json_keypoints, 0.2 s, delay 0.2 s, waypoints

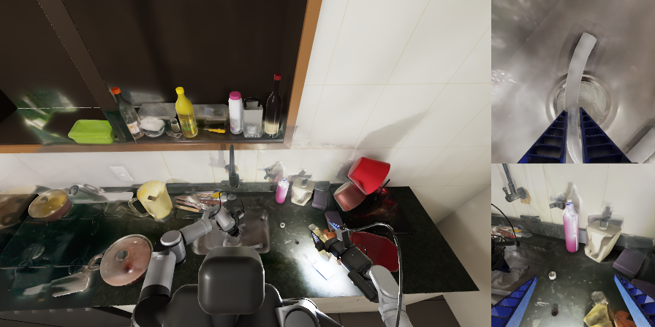R 349 -409 205, 89 38 -26, 39 -92 -2, 103. L 463 9 -91, 17 -16 -97, -69 -73 0, 17. Camera -62 -55 1107, 67 -2 -75, -2 -100 0
{"right": {"points": [242.1, -453.8, 235.4, 325.1, -351.7, 205.7, 372.7, -465.6, 203.4]}, "left": {"points": [442.8, 28.7, 26.0, 450.3, -4.2, -90.7, 475.9, 22.9, -90.7]}}

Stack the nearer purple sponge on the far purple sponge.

{"left": {"points": [440.1, 33.2, 53.6, 441.3, -6.6, -63.0, 479.8, 34.2, -63.1]}}
